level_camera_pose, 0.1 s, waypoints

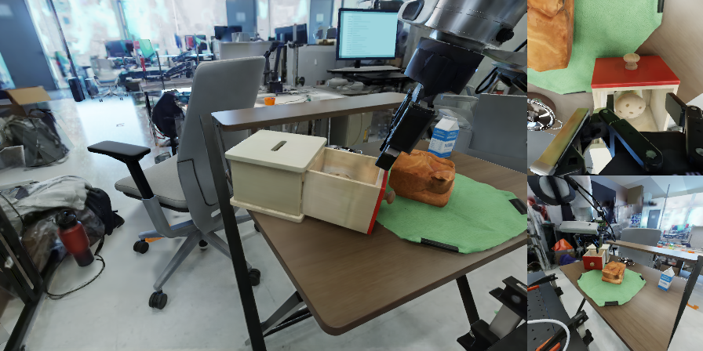R 189 161 374, -27 95 13, -46 -1 -89, 65. Camera 281, -1 46 89, 100 2 0
R547540344473595513454499411065

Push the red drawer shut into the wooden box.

R555540340469594515455500411064
